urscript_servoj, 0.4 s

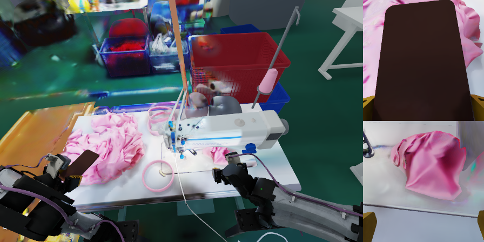R joints 50 45 15 -18 31 31, 205 -199 165, 76 10 -64, 12 -99 -2, 92. L joints 62 90 65 -76 46 104, 212 459 239, 57 -45 -69, -61 -79 1, 77. Camera -91 11 907, 62 -3 -78, -8 -100 -3
servoj([0.8680, 0.7895, 0.2550, -0.3153, 0.5349, 0.5473]) # right
rq_move(3) # right
servoj([1.0844, 1.5669, 1.1268, -1.3210, 0.7963, 1.8181]) # left
rq_move(45) # left

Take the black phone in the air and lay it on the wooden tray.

servoj([0.8609, 0.7931, 0.2445, -0.3147, 0.5509, 0.5477]) # right
rq_move(1) # right
servoj([1.1496, 1.7712, 1.3735, -1.3204, 0.8292, 1.6756]) # left
rq_move(157) # left
